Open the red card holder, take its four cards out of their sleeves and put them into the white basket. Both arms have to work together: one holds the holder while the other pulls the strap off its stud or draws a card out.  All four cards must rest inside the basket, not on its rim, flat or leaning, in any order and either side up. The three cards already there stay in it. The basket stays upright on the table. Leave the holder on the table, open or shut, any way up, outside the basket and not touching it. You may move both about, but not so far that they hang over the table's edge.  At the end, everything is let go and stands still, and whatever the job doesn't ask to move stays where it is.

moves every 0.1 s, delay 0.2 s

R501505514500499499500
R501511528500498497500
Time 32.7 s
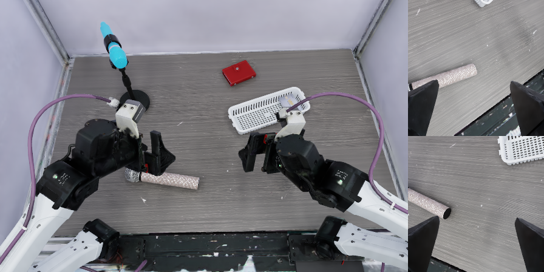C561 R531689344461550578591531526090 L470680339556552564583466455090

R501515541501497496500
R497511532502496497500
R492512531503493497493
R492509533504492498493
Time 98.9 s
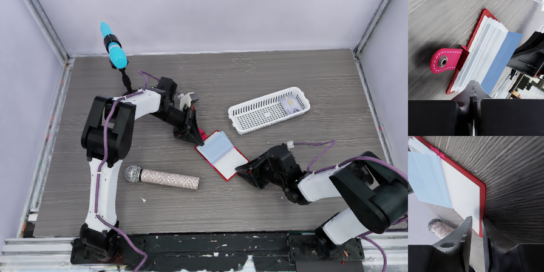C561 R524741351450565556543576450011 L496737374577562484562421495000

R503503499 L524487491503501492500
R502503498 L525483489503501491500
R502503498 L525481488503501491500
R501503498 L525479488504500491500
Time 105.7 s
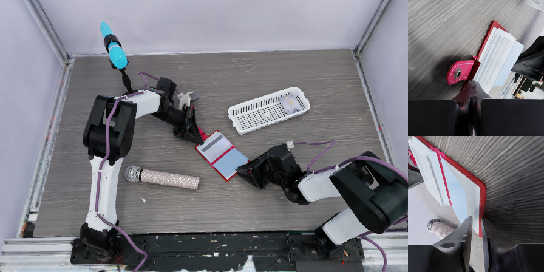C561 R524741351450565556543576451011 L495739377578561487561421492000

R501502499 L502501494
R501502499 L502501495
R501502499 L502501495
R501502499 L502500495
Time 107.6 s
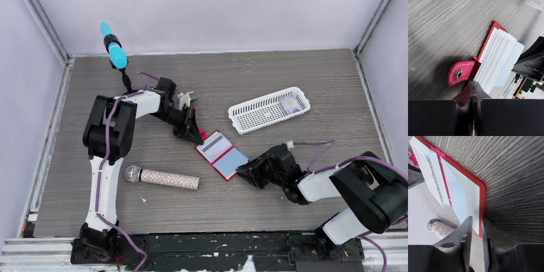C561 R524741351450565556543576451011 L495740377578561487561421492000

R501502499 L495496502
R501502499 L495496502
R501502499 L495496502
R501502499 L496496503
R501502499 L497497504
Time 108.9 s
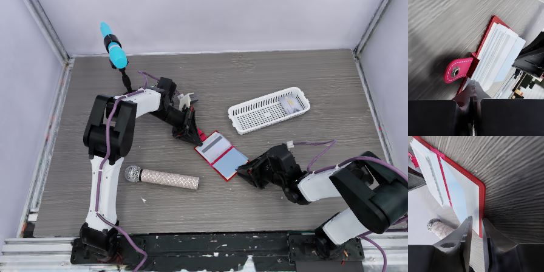C561 R524741351450565556543576451011 L494739375577562484562422493000

R501502499 L500498502
R501502499 L500498501
R501502499
R501502499
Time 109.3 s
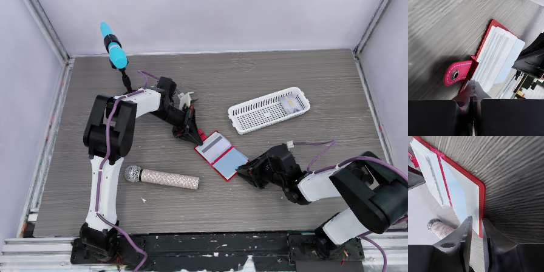C561 R524741351450565556543576451011 L494739376577562485562422492000

R501502499
R502502500
R502502500
R501502499
R501501499
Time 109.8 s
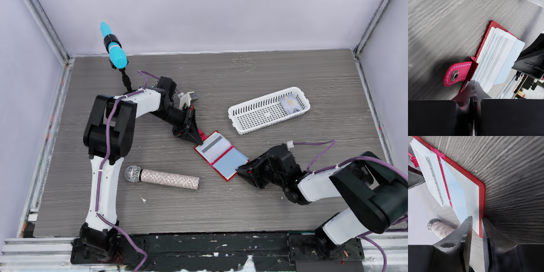C561 R524741351450565556543576451011 L494739377577562485561422491000

R501502499 L498498499500498500500
R502502499 L498497499500496500500
R501502499 L498496499500496500500
R501502499 L499494501
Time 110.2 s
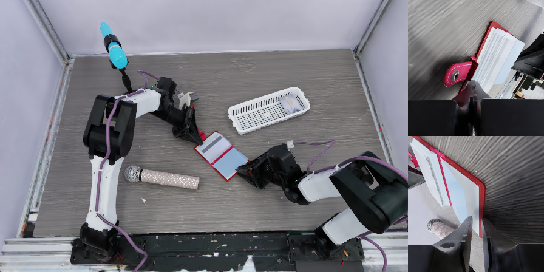C561 R524741351450565556543576451011 L494739376577562485562422493000

R501502499 L503494501
R501502499 L504496499
R501502499 L505496497
R501502499 L506496496
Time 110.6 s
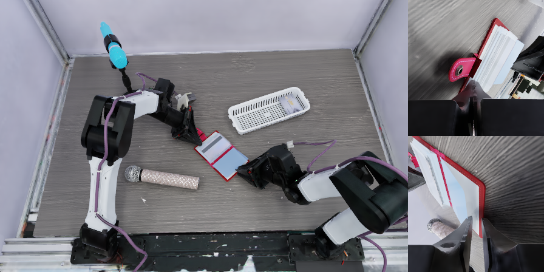C561 R524741351450565556543576451011 L494739376578562487562422496000

R500502499 L506496496
R500502499 L506496496
R501502499 L508496495
R501502499 L509496494
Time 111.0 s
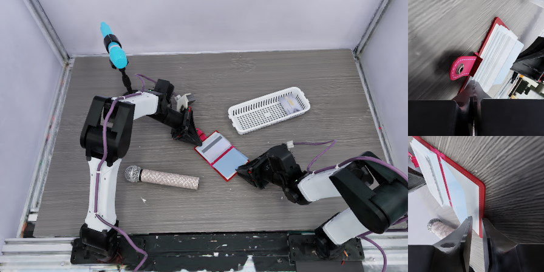C561 R524741351450565556543576451011 L494739376578562488562421497000

R501502499 L509497494
R501502499 L508497494
R501502499 L507498494
R501502499 L507499494
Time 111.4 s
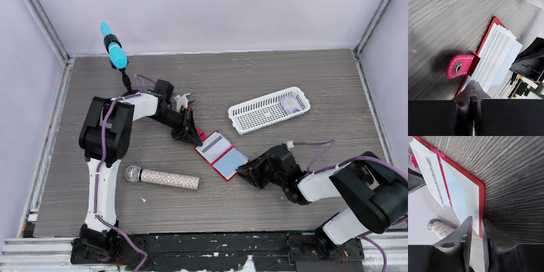C561 R524741351450565556543576451011 L494739375578561489561421497000

R501502499 L507499494
R501502499 L507499494
R501502499 L506499494
R501502499 L505500494
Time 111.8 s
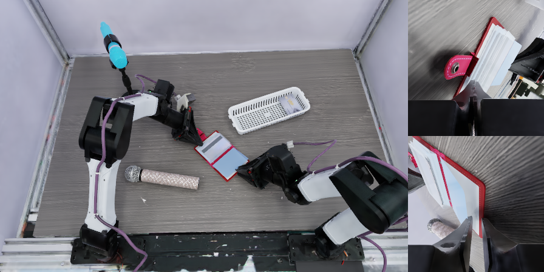C561 R524741351450565556543576451011 L494739375578561490561421496000

R502502500 L501501497
R502502500 L498502500
R501502499 L496501503
R501502499 L496501503
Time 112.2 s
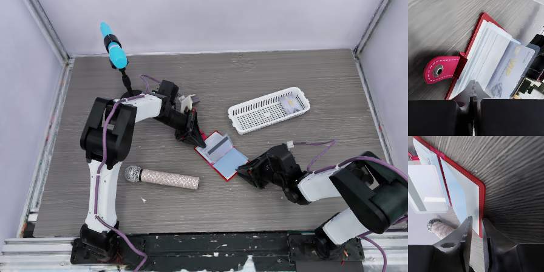C561 R524741351450565556543576451011 L497738373578562488561421494000

R501502499 L496501503
R501502499 L497500503
R501502499 L498500502
R501502499
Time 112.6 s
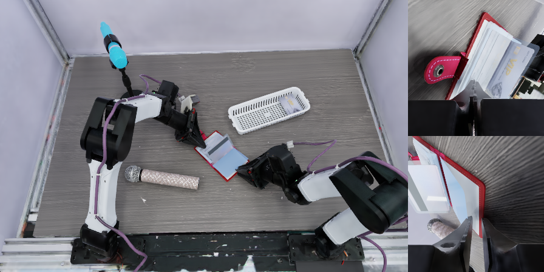C561 R524741351450565556543576451011 L497738373578562488562421494000

R502502500
R501502499
R501502499
R501502499
R501502499
R501502499
R500502499
R501502499
R501502499
R501502499
R501502499
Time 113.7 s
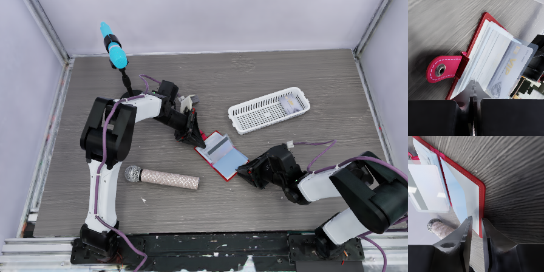C561 R524741351450565556543576451011 L497738373578562488562422495000

R501502499
R501502499 L496497505
R501502499 L492493509
R501502499 L492487510
R501502499 L494483508
R501502499 L499481501
